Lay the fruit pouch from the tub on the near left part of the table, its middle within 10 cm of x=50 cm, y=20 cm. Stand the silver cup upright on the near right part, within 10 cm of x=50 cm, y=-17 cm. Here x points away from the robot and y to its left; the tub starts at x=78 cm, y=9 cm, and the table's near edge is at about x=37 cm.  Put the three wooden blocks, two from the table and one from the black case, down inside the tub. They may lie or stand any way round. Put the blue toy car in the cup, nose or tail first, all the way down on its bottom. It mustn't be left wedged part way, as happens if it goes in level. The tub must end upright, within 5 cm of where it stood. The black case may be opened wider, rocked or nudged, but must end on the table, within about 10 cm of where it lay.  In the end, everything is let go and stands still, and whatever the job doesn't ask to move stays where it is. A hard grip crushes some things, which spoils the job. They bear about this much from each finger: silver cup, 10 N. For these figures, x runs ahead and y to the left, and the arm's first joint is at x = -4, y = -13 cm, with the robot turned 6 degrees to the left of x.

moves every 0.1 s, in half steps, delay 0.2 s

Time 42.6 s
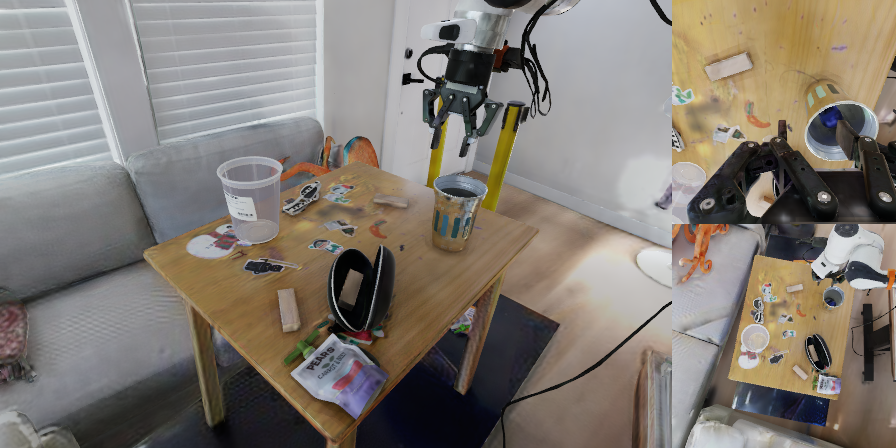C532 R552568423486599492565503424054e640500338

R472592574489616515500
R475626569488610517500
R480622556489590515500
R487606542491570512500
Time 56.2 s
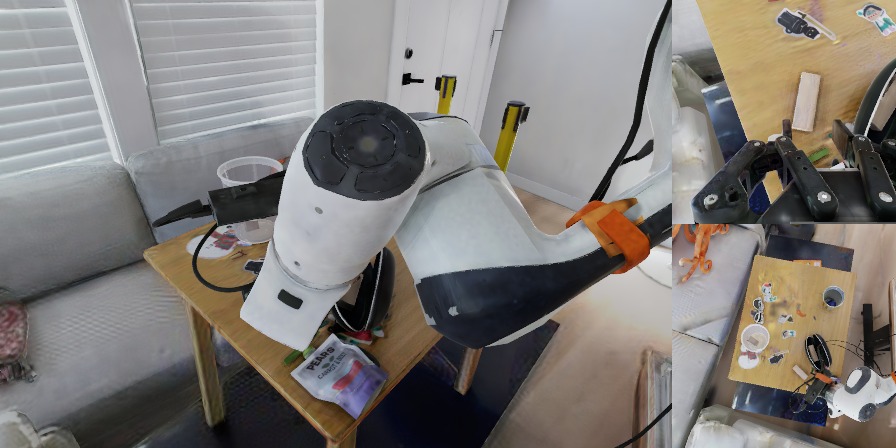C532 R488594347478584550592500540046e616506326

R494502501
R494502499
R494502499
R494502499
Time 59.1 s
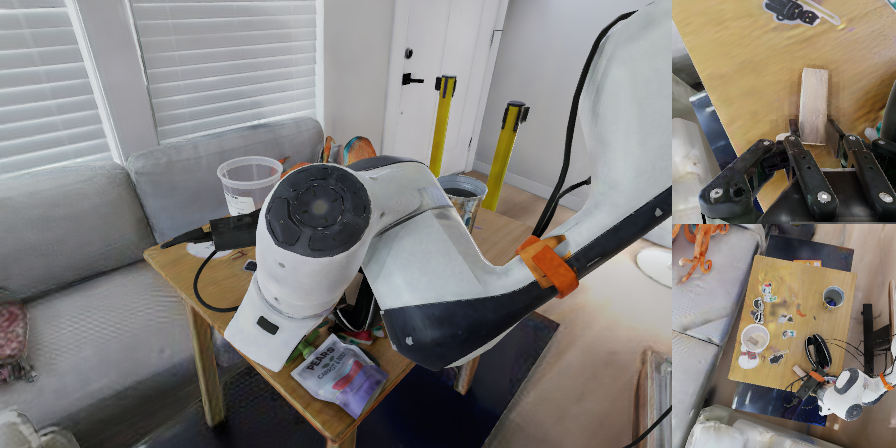C532 R485606351484584551595500530025e608511328

R505482493500500500487
R508466490500500500487
R508426490498504502490
R511392493495510507490
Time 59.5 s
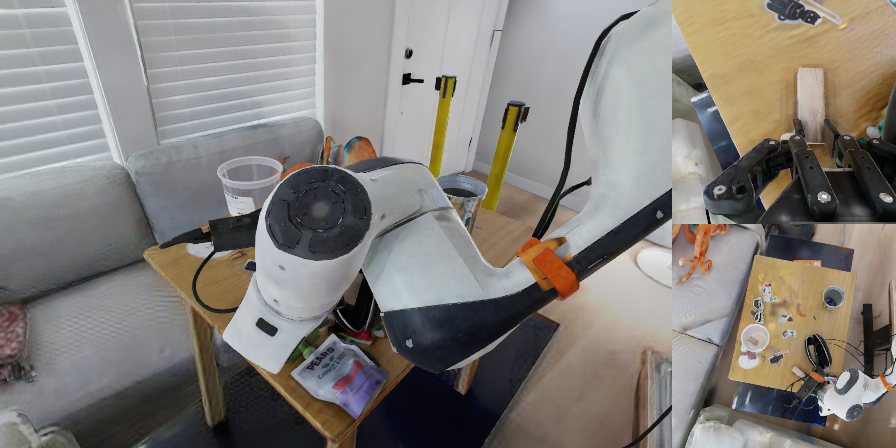C532 R484606351483584552595501530025e608511328

R507356511489522513490
R504336528484530520490
R502328543481536523490
R498330554477540526490
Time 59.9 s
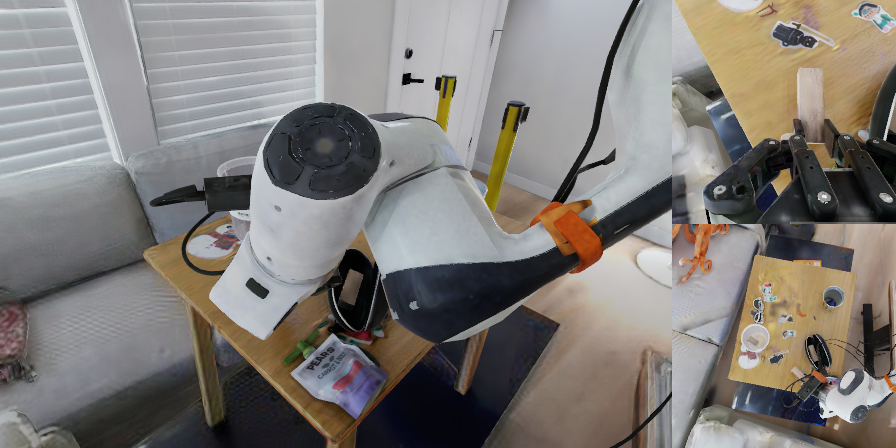C532 R482588351480584551597510523025e612509327

R495344559473544527490
R489354558470546529490
R480382566465554535490
R474402574459560538490
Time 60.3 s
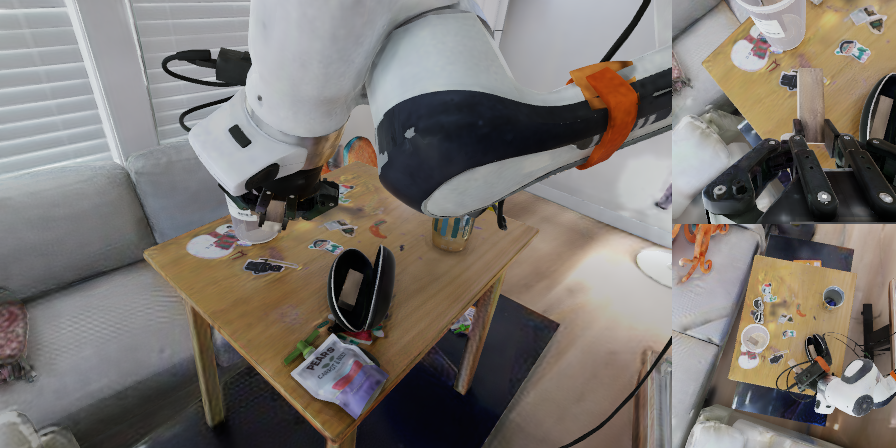C532 R480562361475585547596528501025e616506328

R465436590451572544490
R454462603443580548490
R442488614435588550490
R432502622432592553490
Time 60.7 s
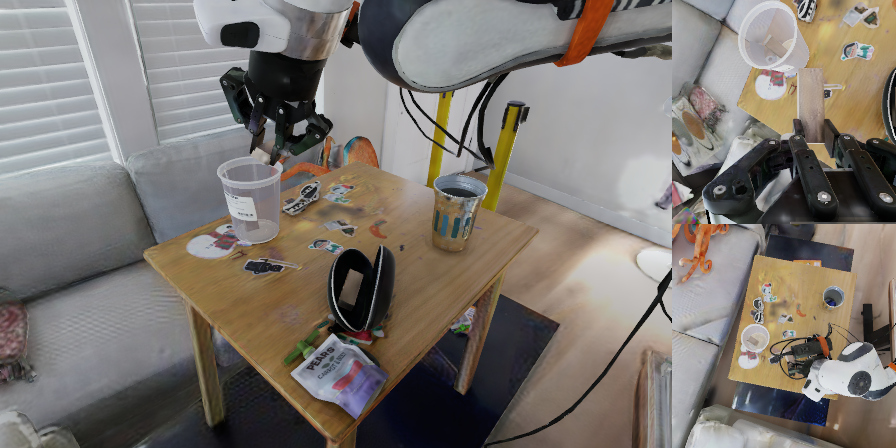C532 R477547374469587539581545462025e614508332

R426514626428594553490
R422522627426596552490
R422534627423596548490
R422542625420596547490
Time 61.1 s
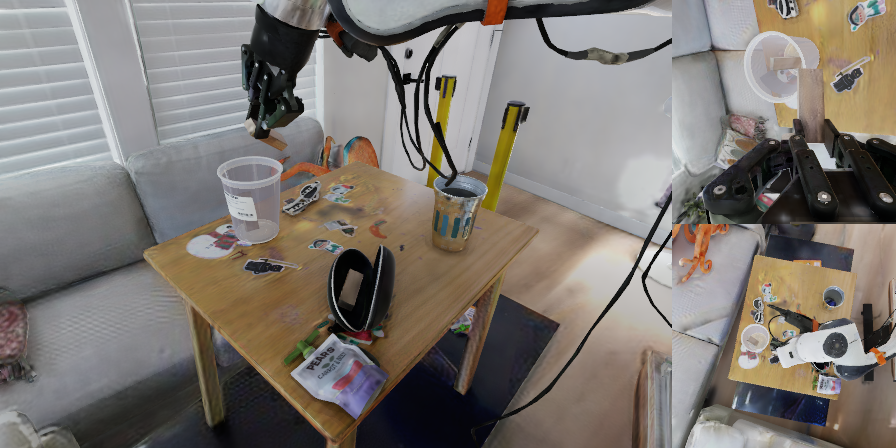C532 R470548393462588527537541417025e607514341

R432540604431578538490
R441536583443560529490
R457518547463536519490
R470506521478518511490
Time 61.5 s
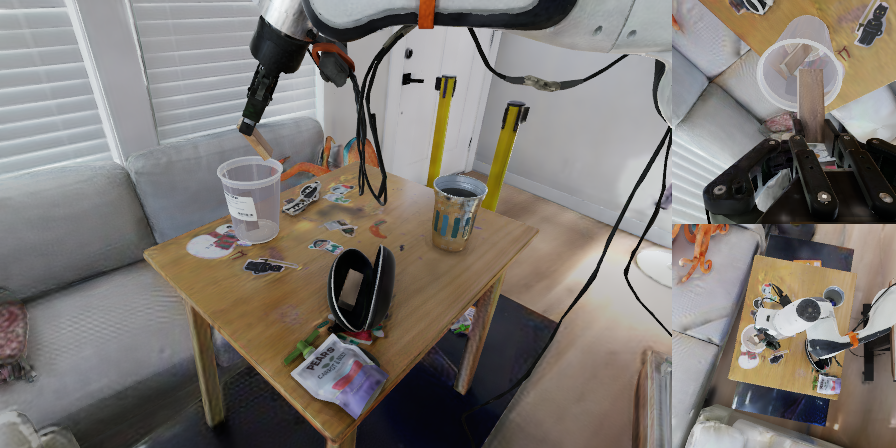C532 R462555411454587516489512401025e599524350

R484496502487506507490
R492494494490500502490
R498496492492498502490
R500500492492498500490
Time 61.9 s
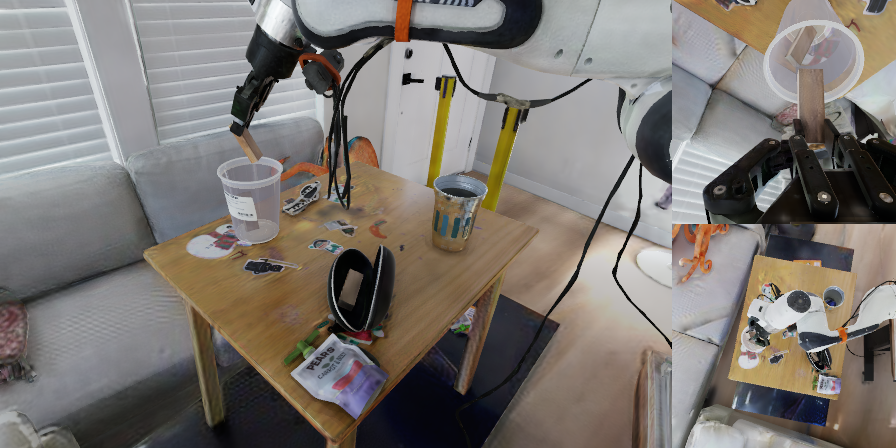C532 R459555414451586515480506402025e595531353

R501504494494498499490
R502504498
hold
hold
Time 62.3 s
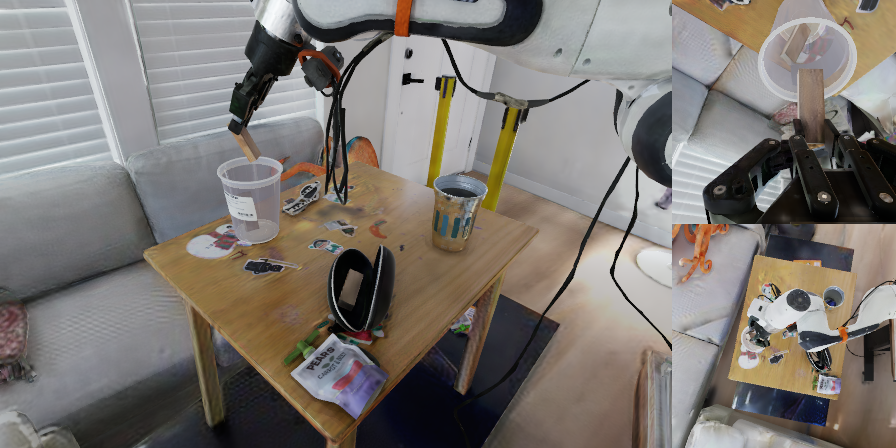C532 R458555413451586512481503402025e595532354

R503500503
hold
hold
hold
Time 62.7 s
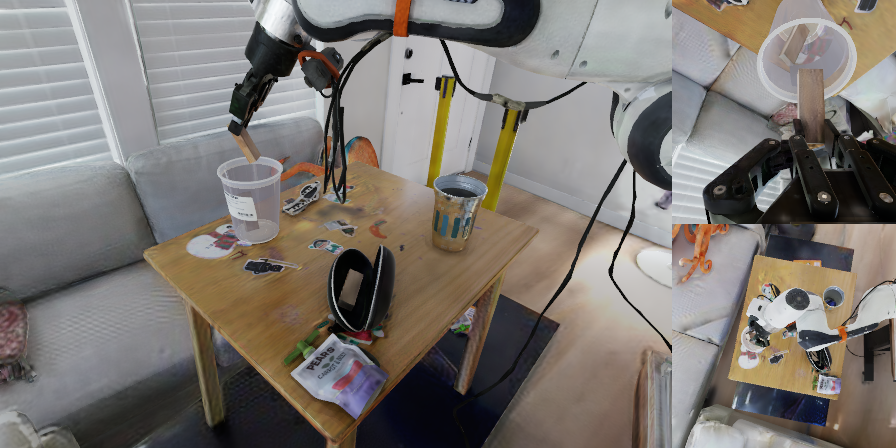C532 R459555413450586512481502402025e595532354

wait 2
R504514499500504498490
R504526501497512497490
R509552502494528491490
R512574506491542490490
R512584508495546487490
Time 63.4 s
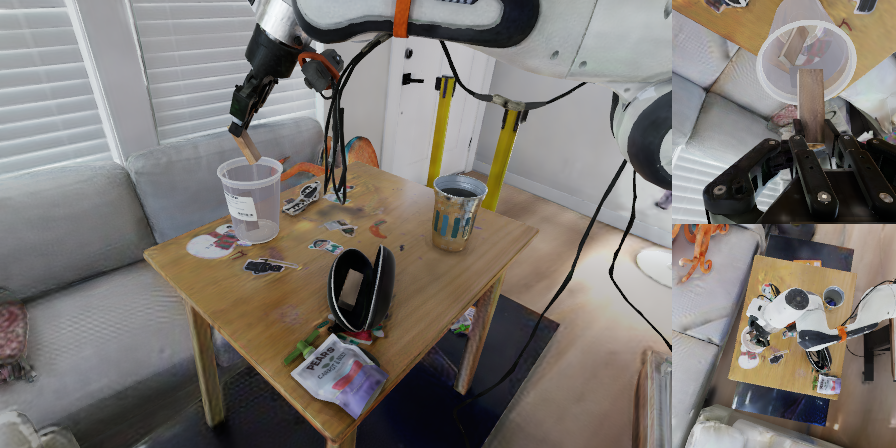C532 R459557413452587511478500402025e594532354

R508586508497546488490
R501574512502540491490
R495564515505534495490
R490556519505530497490
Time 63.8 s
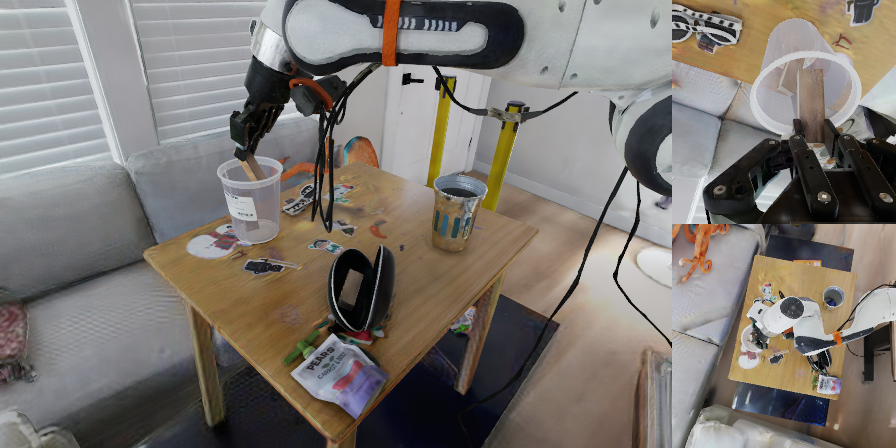C532 R460570413460591514460496409025e593533353

R488552519505526497490
R486550522506524499490
R483548522508524498490
R480536521508520500490
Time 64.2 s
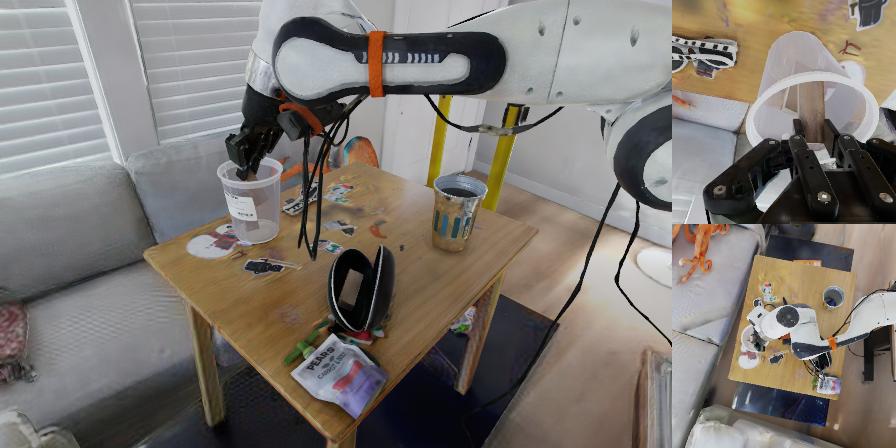C532 R460579414465592517450497414025e591536352

R480528519508516500490
R483512514509512502490
R487502513509510502490
R491496512509508502490
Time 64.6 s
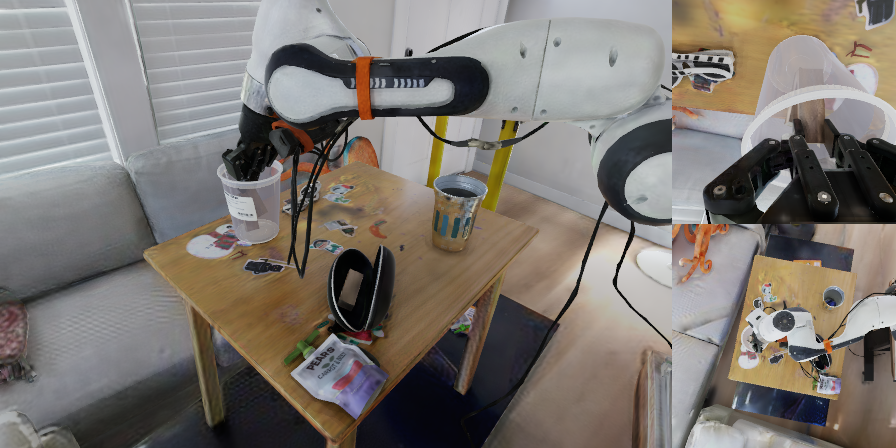C532 R458585415467593518445497417025e589539353

R492494512509508502490
R494496512508508500514
R494496512508506500508
R494498508508506500508
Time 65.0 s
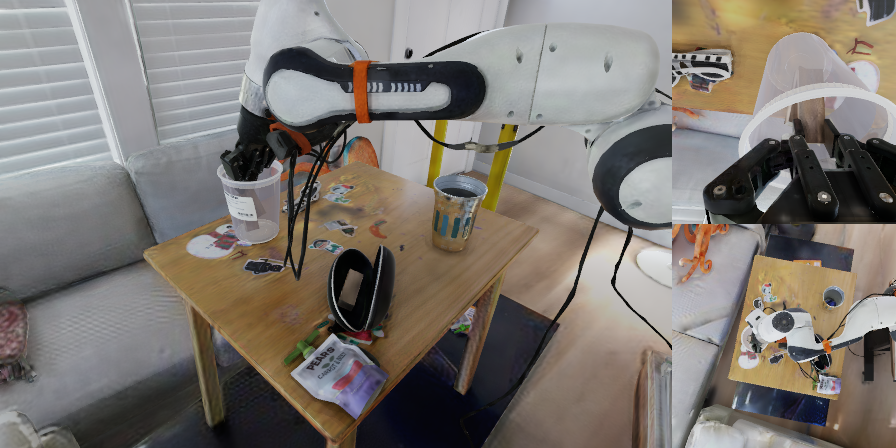C532 R458584415467592519444497418025e588541352

R495500505506504501500
R497502503
hold
hold
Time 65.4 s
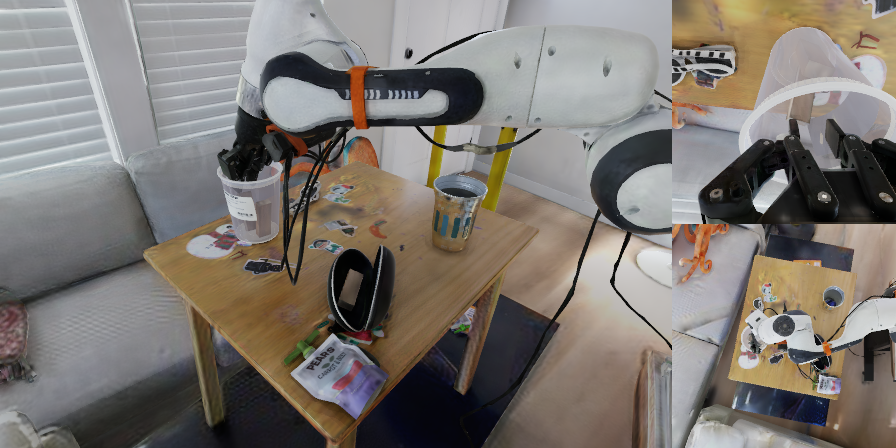C532 R457584416467592523442500419033e588541352

hold
hold
hold
hold
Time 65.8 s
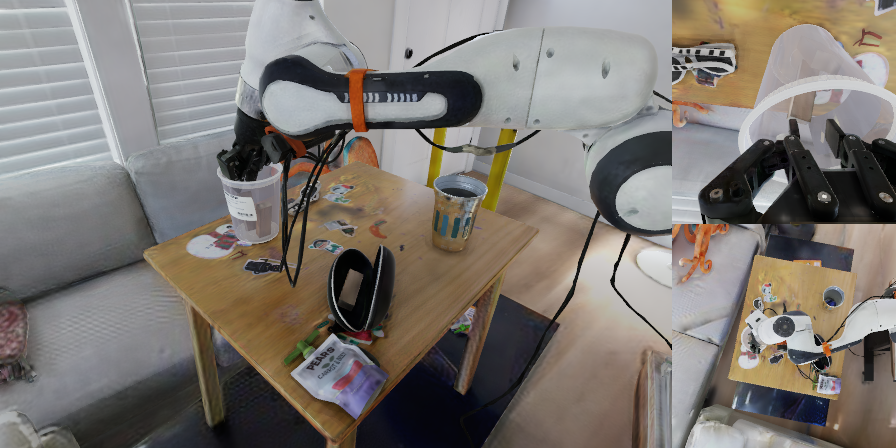C532 R457584417467591524441500419033e588541352

R507484496498494500500
R511466493498488502500
R520434487501478504500
R530404481501468504500
R539394466499454504500
R545396455499444504500
R578436420494452491540
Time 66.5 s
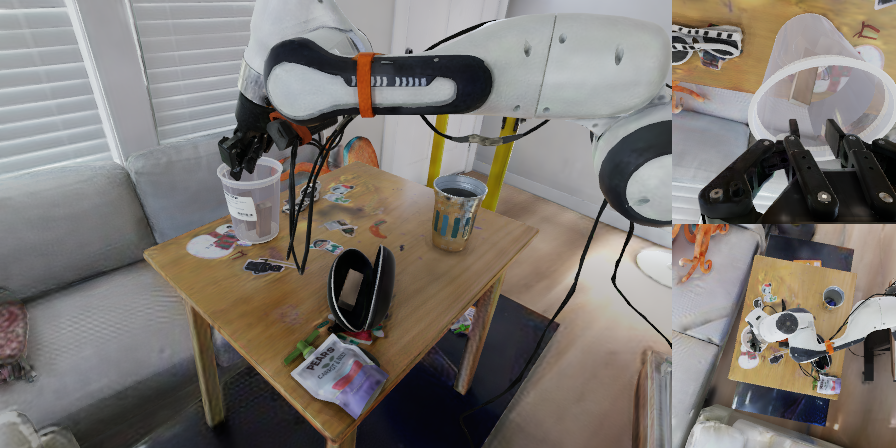C532 R458574417462589524450502413033e591536351

R608474389489466478540
R633508363486478466540
R649524347483484461540
R658536347485486460531
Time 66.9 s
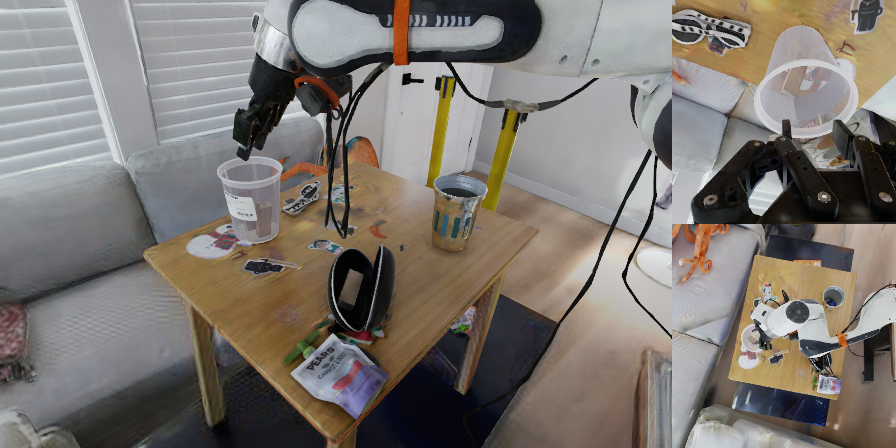C532 R466566407463592515466502406056e599524348

R661542354485488460521
R657560363487490462512
R653574372488492464500
R641594381488494468500
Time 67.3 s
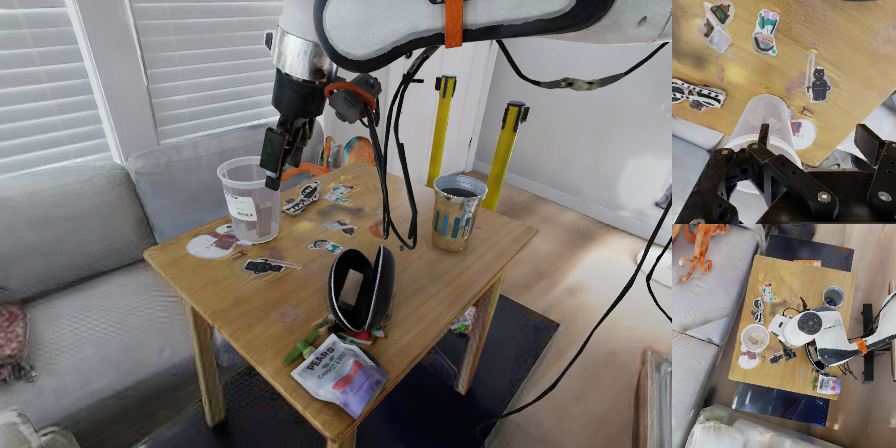C532 R484572388480598507472501404087e609513341

R633608390491494469500
R610594409492496475500
R588572428494496483500
R557536454498498492500
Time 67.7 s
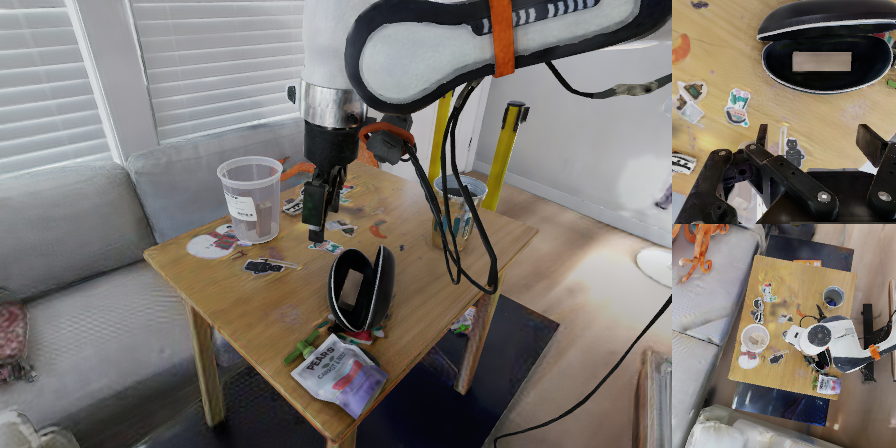C532 R501587373497600501475500403087e617507336

R537510473
R523494482
R515488486
R511488487
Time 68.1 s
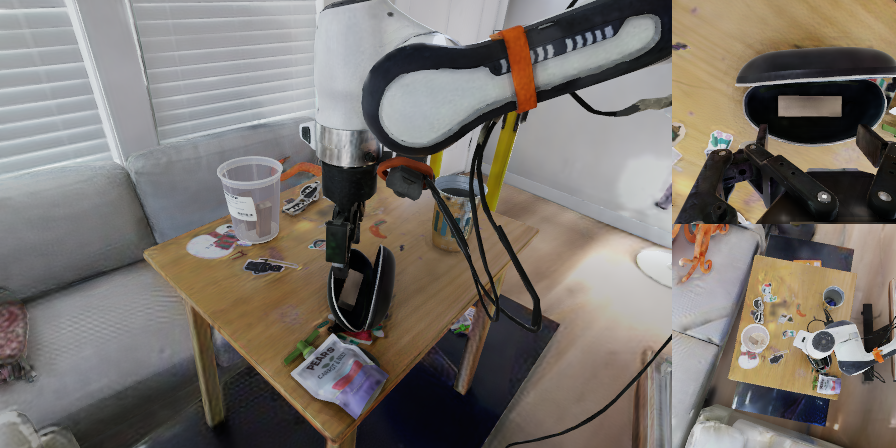C532 R506593369501600500476500403087e620506335

R509490488
R508492488
R506494490
R503498495
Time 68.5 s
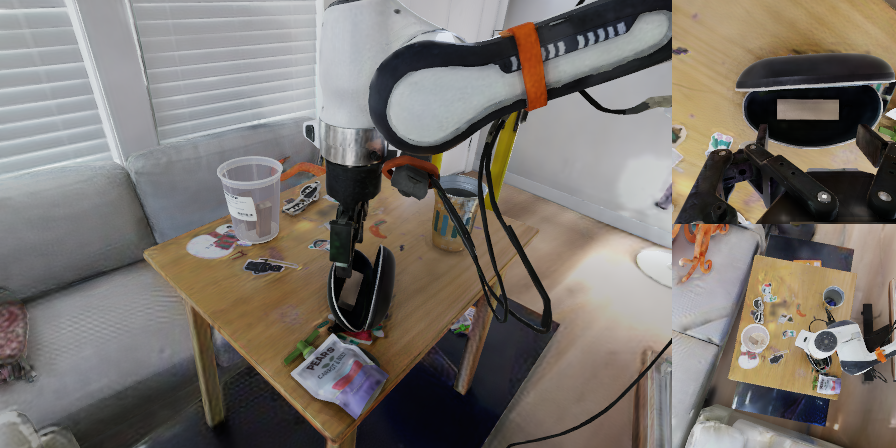C532 R508592368500600500476500403087e621505334

hold
hold
hold
hold
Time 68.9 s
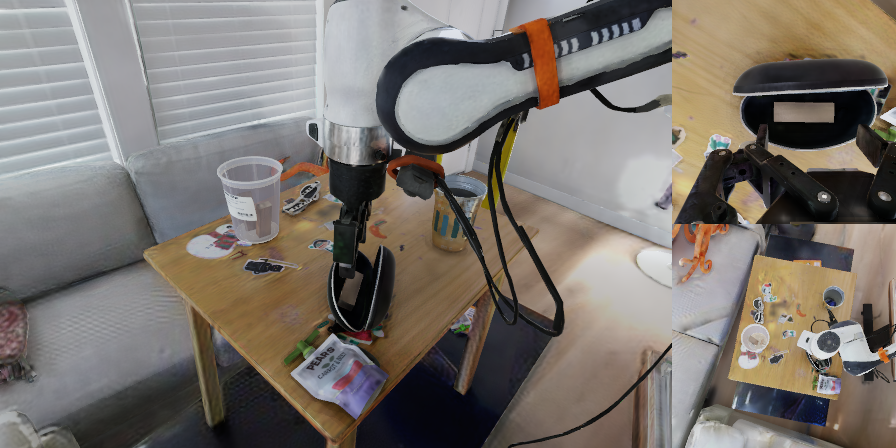C532 R508592367500600501476500403087e622504333

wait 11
R496514501
R496528501
R498548500
R500564498
R503568497
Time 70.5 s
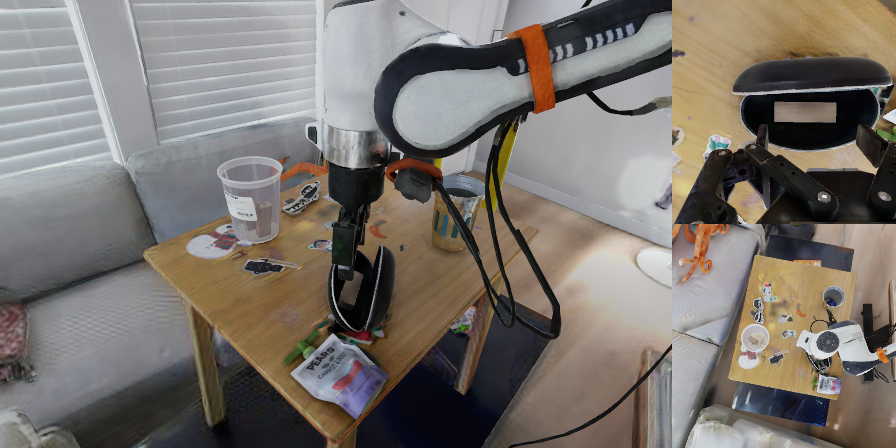C532 R507594367500600500476500403087e621505334

R506566499
R508552498
R508538498
R508522498
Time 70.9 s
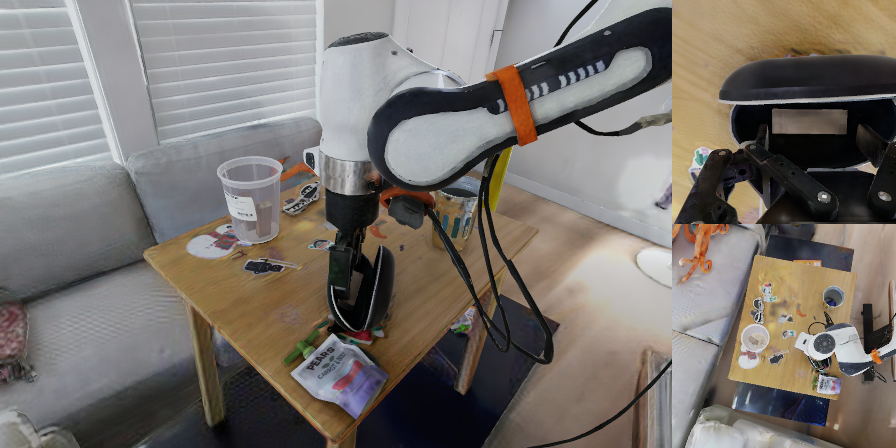C532 R507604367500600500476500403087e619506335

R508510500
R508502500
R508500500
R508500500
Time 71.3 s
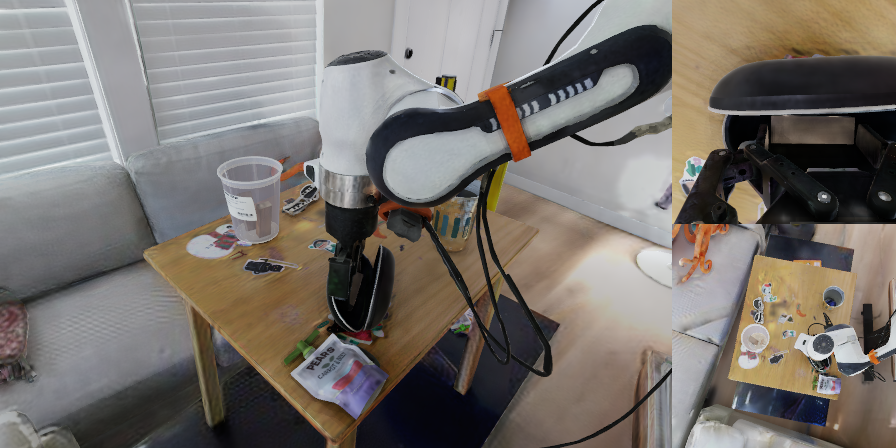C532 R507607367500600500476500403087e618507335

R508500500
R508500500
R508500500
R508498500
R508496500
R506494501
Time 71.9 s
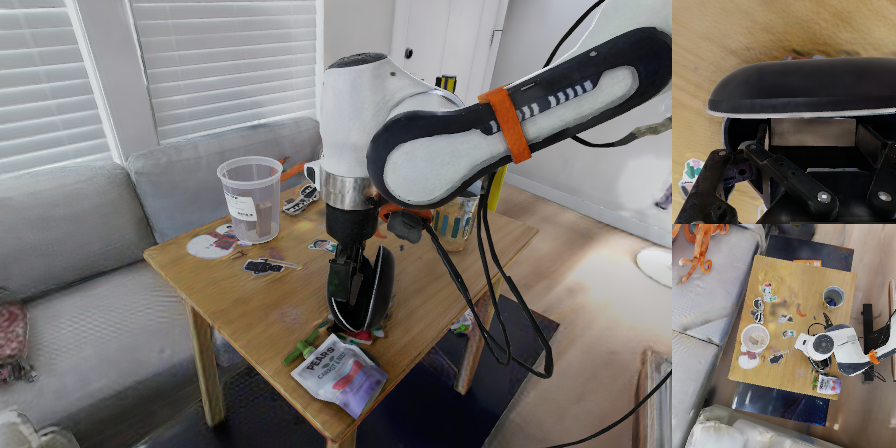C532 R507608367500600500476500403087e618506335

R504494499
R502496500
hold
hold
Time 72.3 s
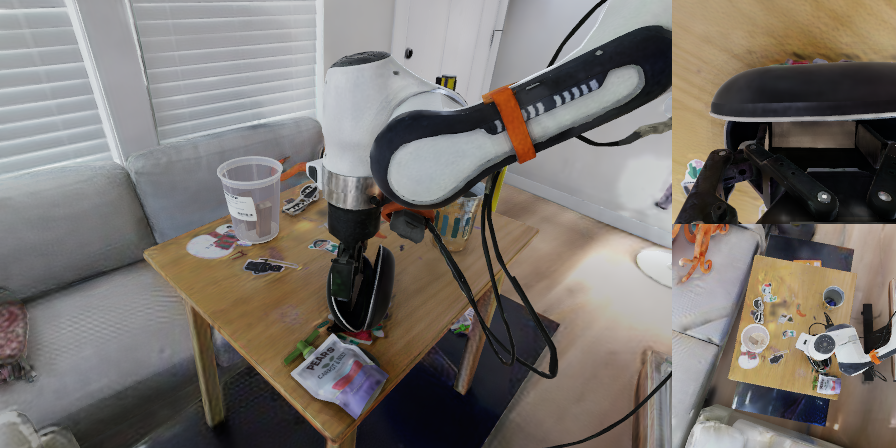C532 R508607367500600500476500403087e619506335

hold
hold
R498502500500502500477
R498500500500502500477
R498502500500500500481
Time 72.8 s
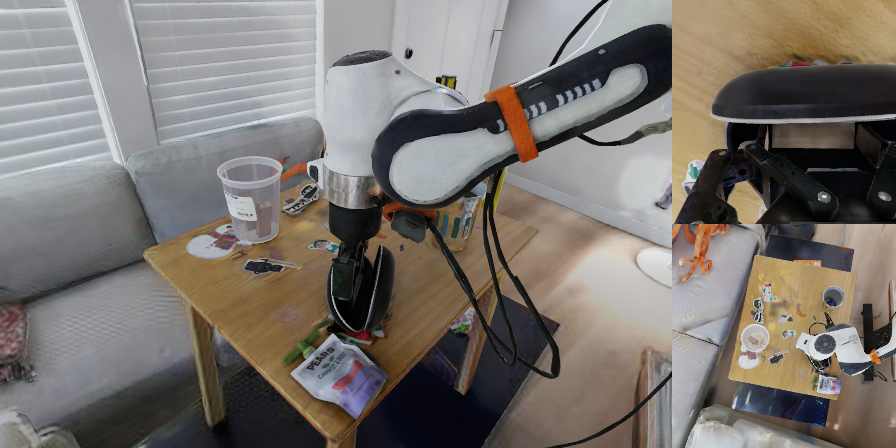C532 R508607367500600500476500403083e619506335

R498502500500500500488
R498492500500500500488
R498482500500500500488
R498454500
R498426500
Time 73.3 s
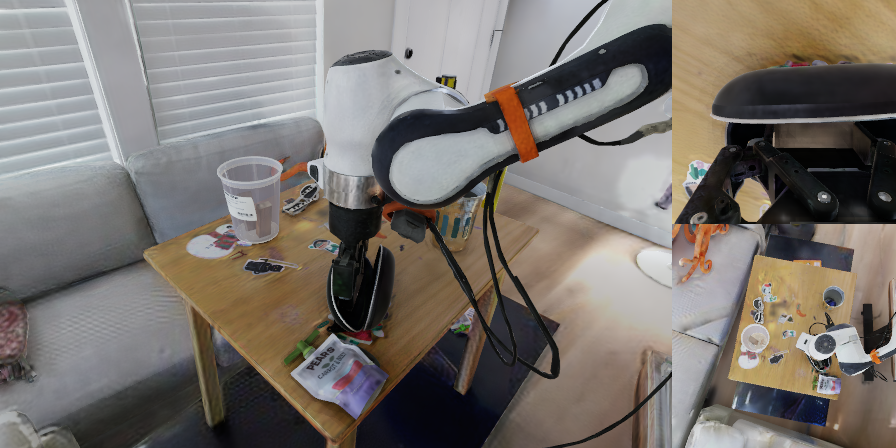C532 R508607367500600500475500403076e619506335

R493394506497502497490
R491372512496504493490
R462384540492514483490
R459422538493514485490
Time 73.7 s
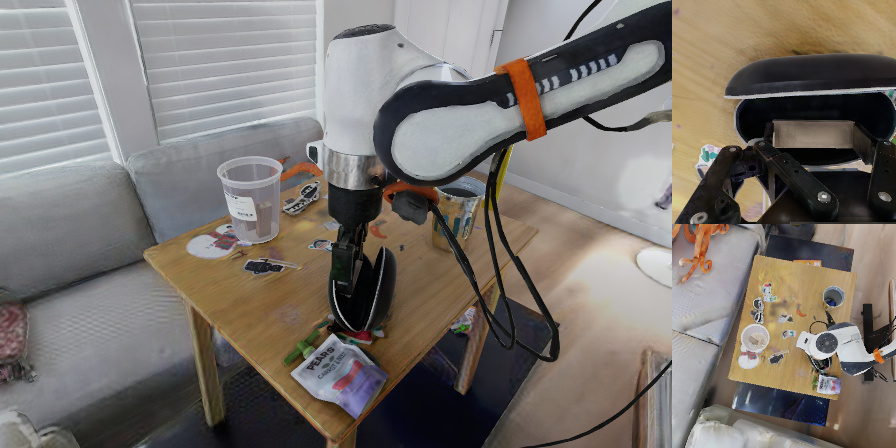C532 R507595368500600501475501403076e620506335

R436450554489520480490
R437484547489516480490
R425532556491518478490
R416572562490520476490
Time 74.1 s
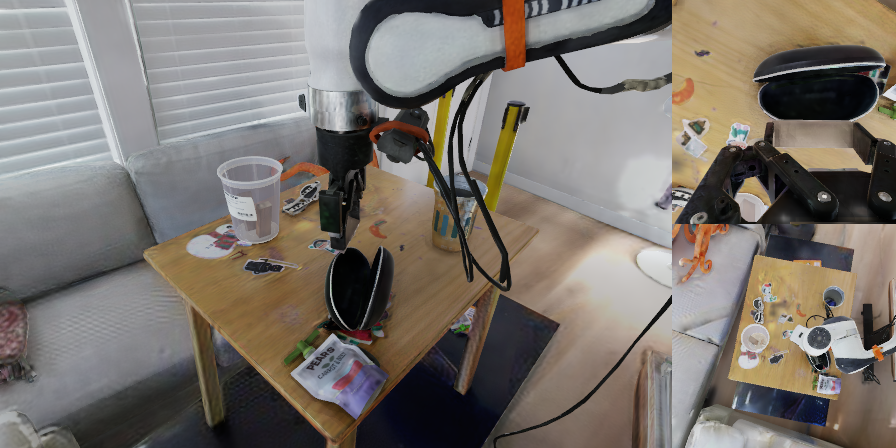C532 R504582374506600499466501406076e613510338

R423610557491518478490
R431634549492516481490
R449618530495510487490
R468588513496506493490
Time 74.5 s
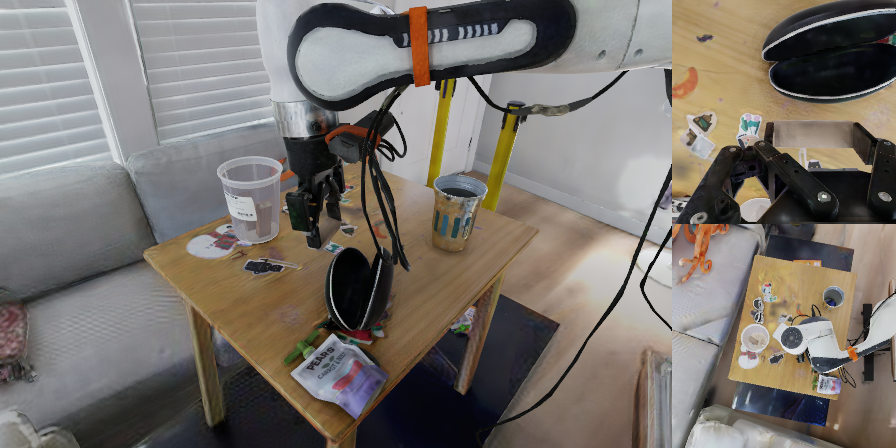C532 R495595383516599494458501409076e599523344

R481548504
R486522501
R487506499
R489502498
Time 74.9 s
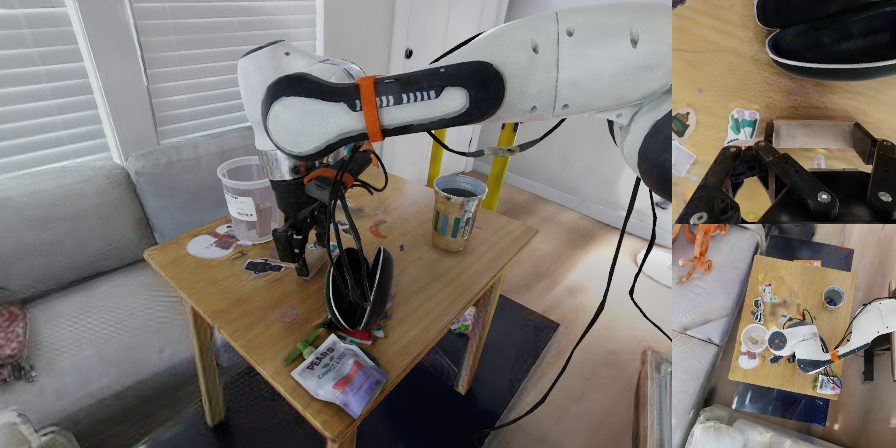C532 R493607384519598493456502410076e592532348

R489502498
R491502498
R491502498498498500514
R491502498498498500514
R491504498498498500514
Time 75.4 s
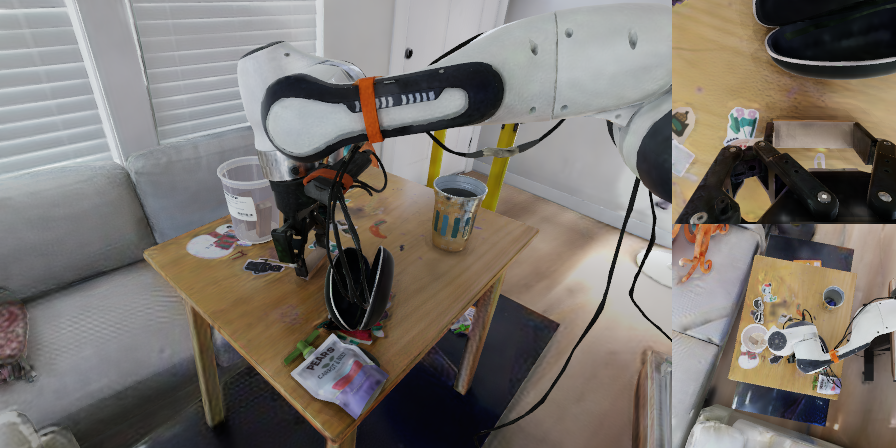C532 R493607385519598493455502411076e591532348

R493504497498498500505
R495504497
R497502497
R499500496
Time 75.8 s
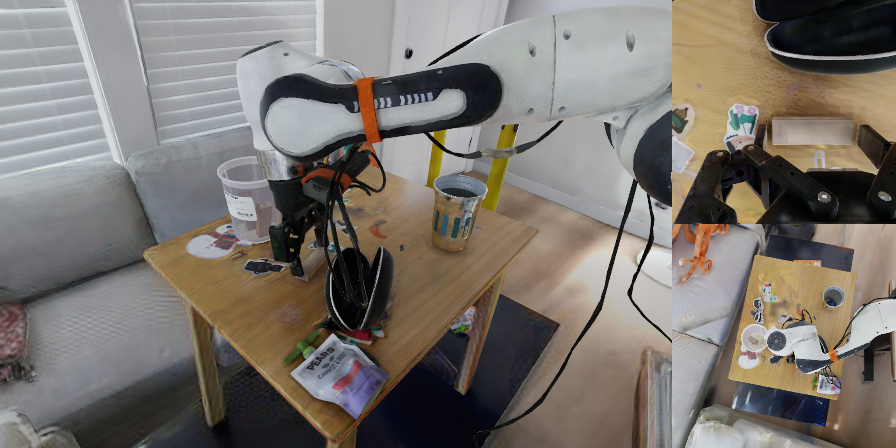C532 R492607385518598493455502411089e591533348

R501498496
R503498495
R505498497
R503498497
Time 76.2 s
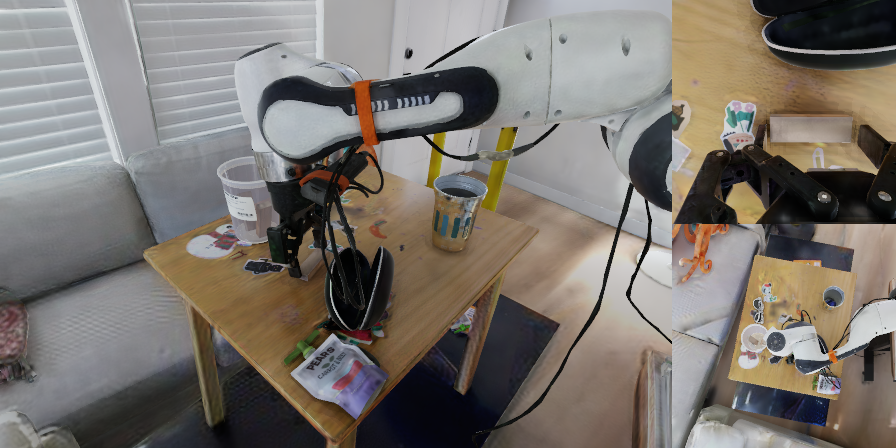C532 R491608385518598493456502410089e590534348

R503498497
hold
hold
hold
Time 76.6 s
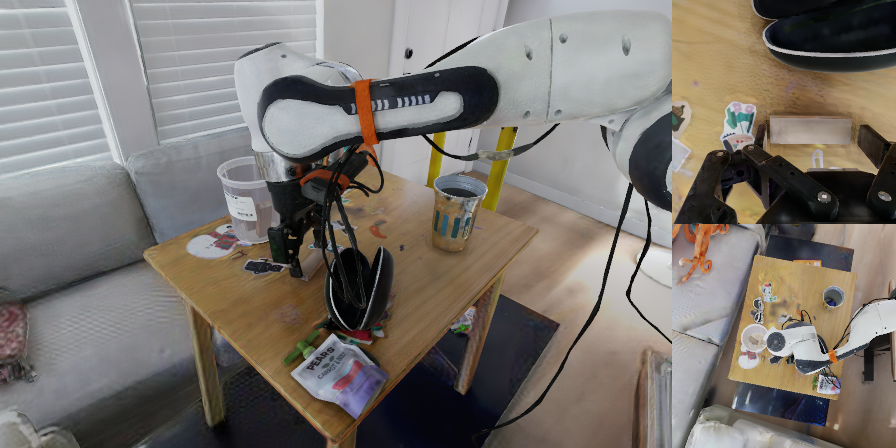C532 R491608384519598492456501410089e590534348

R502476500500504500500
R502454502
R504450507491532506466
R505454513484558512466
R512468524476582514469
R518478533472594513480
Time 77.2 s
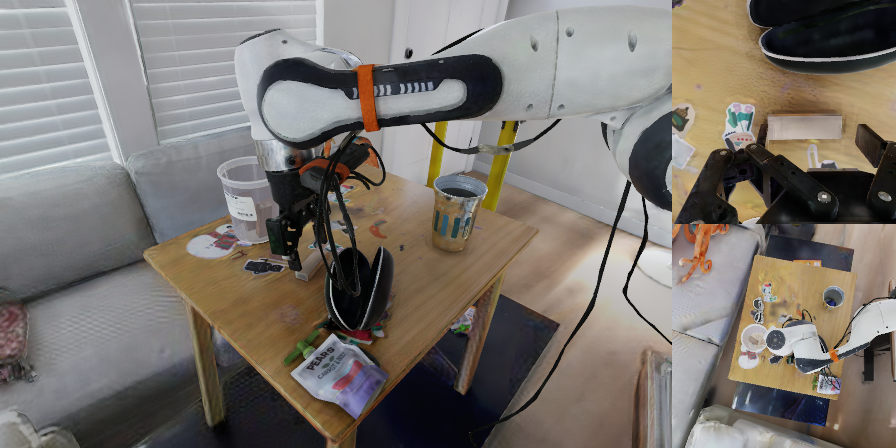C532 R491602384515598487448497415075e592533349

R522486532469600507490
R522490526464602502500
R523490519460600495500
R522490517455598492500
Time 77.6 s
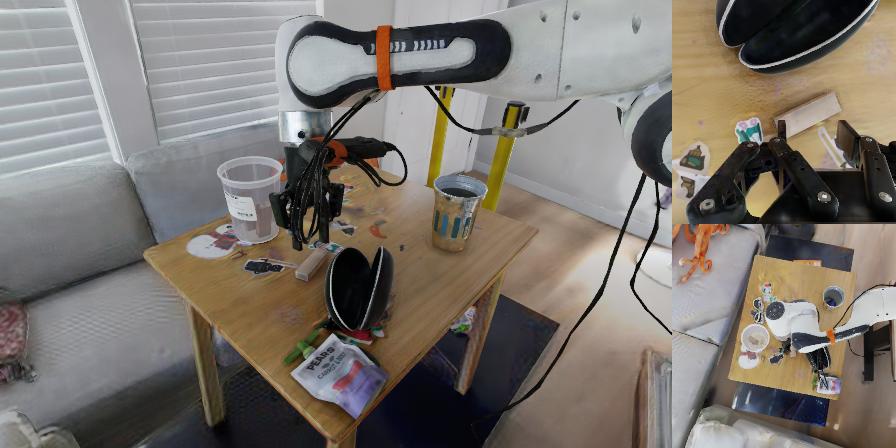C532 R491599389499594467416481449055e597530355

R522490517452596486500
R523490519449594483500
R521490520443590476500
R521490520440588473500
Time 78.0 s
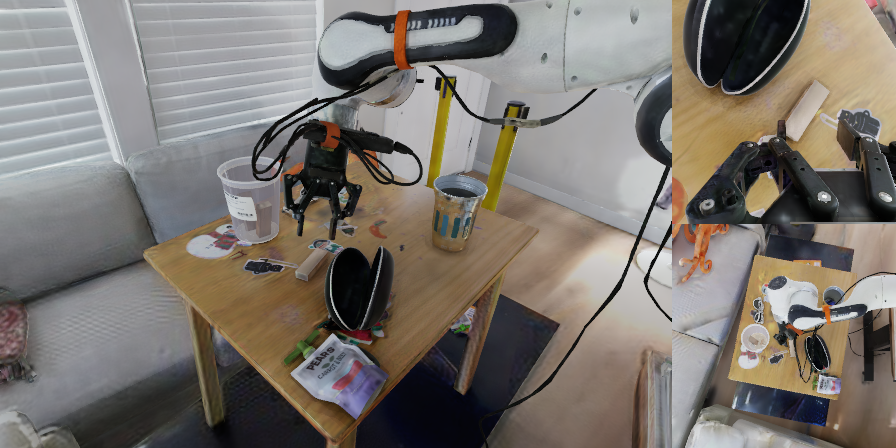C532 R493597392483583447402479497055e602528360

R520492514449570475500
R520494508458554477500
R516496500473534482500
R513498493484520485500
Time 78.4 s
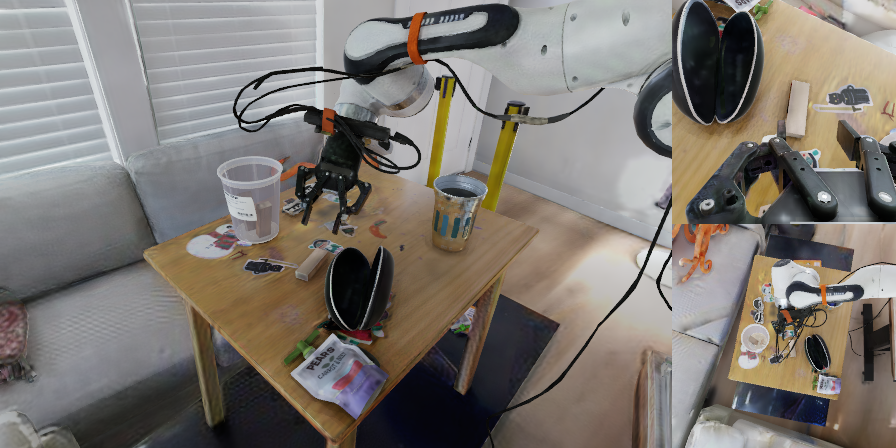C532 R495595396469570435407492536055e606527364

R510500491491512490500
R510500491494510491500
R511500493496508493500
R511502493496508493500
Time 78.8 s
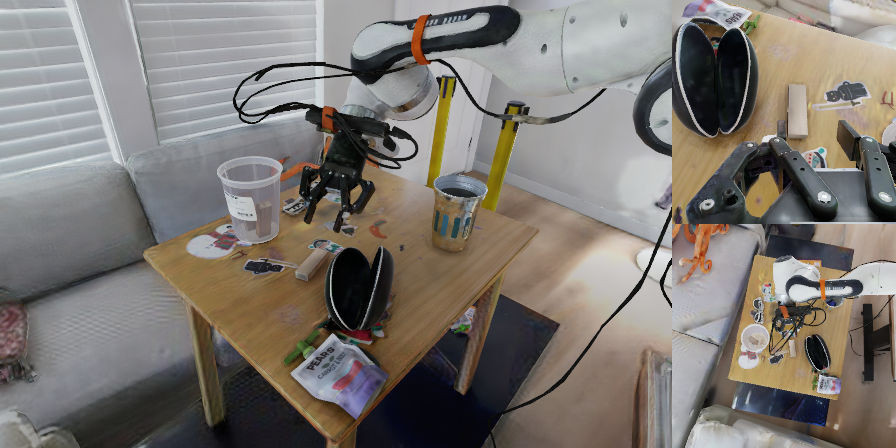C532 R495595396468567433409497541055e607527364

R511500495497506495500
R507498496
R506498499
hold
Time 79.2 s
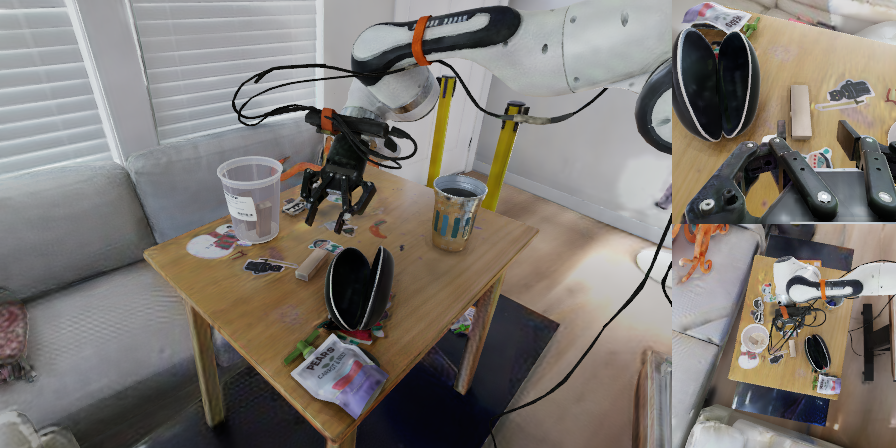C532 R496595395468567433410501544055e607527364

R501500504
R497502505
R495502505
R495502503
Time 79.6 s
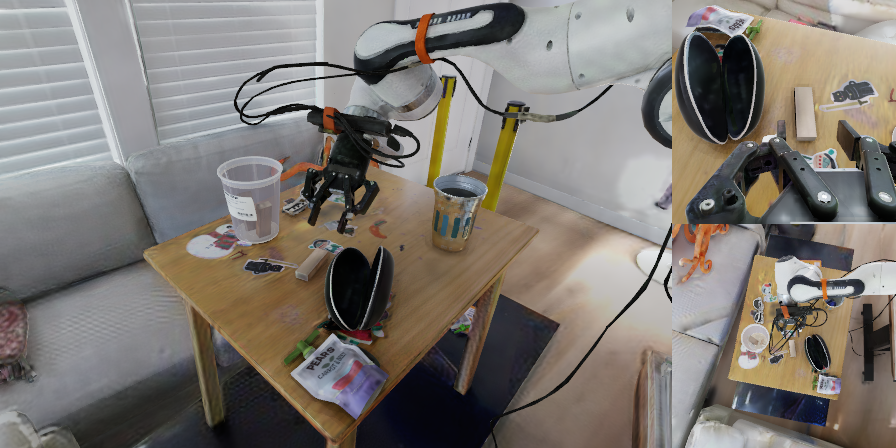C532 R497594395468567433410502544055e608526364

R495502503
R496502501
R496502501
hold
